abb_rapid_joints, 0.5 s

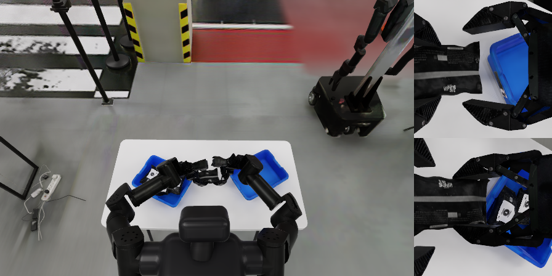R joints -44 -31 49 -84 6 21 68, 500 -47 141, 4 58 -82, 99 11 13, 103. L joints -52 30 -64 -98 12 49 -45, 488 -9 141, 17 -54 -82, -99 -11 -13, 69. Camera -120 -17 1431, 57 0 -82, 1 -100 0
T_ROB_R: MoveAbsJ [-44.1,-30.8,49.0,-83.9,6.3,21.1,68.1], vmax, fine, tool0;
T_ROB_R: g_MoveTo 103.4;
T_ROB_L: MoveAbsJ [-52.5,30.4,-64.4,-97.7,12.2,48.9,-45.0], vmax, fine, tool0;
T_ROB_L: g_MoveTo 69.0;

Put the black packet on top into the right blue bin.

T_ROB_R: MoveAbsJ [-43.9,-31.9,49.4,-84.0,5.9,20.7,66.9], vmax, fine, tool0;
T_ROB_L: MoveAbsJ [-52.7,30.4,-64.3,-97.9,12.1,48.9,-44.8], vmax, fine, tool0;
T_ROB_L: g_MoveTo 28.1;
